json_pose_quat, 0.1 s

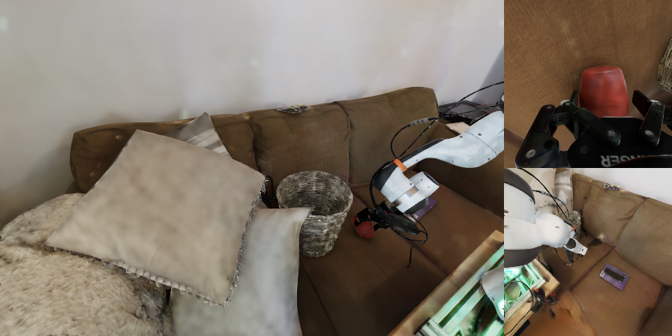R 438 -133 47, 31 25 -92, 47 79 38, 88. Camera 79 707 864, 69 -45 -57, -52 -85 5
{"arm": {"position": [0.438, -0.133, 0.047], "rotation": [0.117, 0.273, 0.940, 0.168], "gripper": 0.088}}

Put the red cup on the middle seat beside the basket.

{"arm": {"position": [0.436, -0.131, 0.049], "rotation": [0.113, 0.271, 0.941, 0.168], "gripper": 0.089}}
